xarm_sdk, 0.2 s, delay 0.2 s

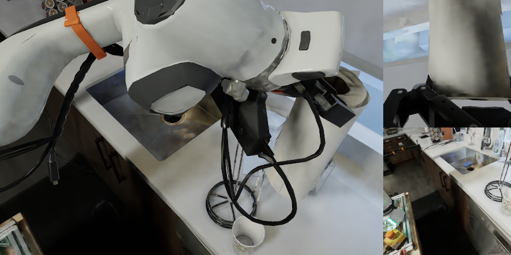R 660 -370 592, 73 -26 -63, 35 94 2, 82. Camera 259 -501 932, 42 50 -76, 76 -65 0
arm.set_servo_cartesian([660.2, -370.2, 592.2, 178.2, 50.6, 158.3])
arm.set_gripper_position(788)

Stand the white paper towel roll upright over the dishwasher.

arm.set_servo_cartesian([665.0, -411.3, 538.2, 180.3, 51.8, 160.2])
arm.set_gripper_position(405)
